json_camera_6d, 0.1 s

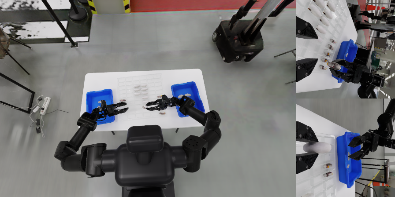R -7 72 1240, -93 19 32, -7 -93 37, 22. L -179 65 1224, 89 -22 39, 41 76 -51, 40. Camera 1328, 0 -37 -93
{"right": {"position": [-0.007, 0.072, 1.240], "rotation": [-0.370, -0.323, -0.871, -0.066, -0.926, 0.372], "gripper": 0.022}, "left": {"position": [-0.179, 0.065, 1.224], "rotation": [0.186, -0.613, -0.768, 0.409, 0.759, -0.506], "gripper": 0.040}}

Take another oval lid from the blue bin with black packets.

{"right": {"position": [-0.004, 0.063, 1.244], "rotation": [-0.465, -0.289, -0.837, -0.074, -0.929, 0.362], "gripper": 0.000}, "left": {"position": [-0.211, 0.058, 1.228], "rotation": [0.215, -0.676, -0.705, 0.496, 0.698, -0.517], "gripper": 0.041}}
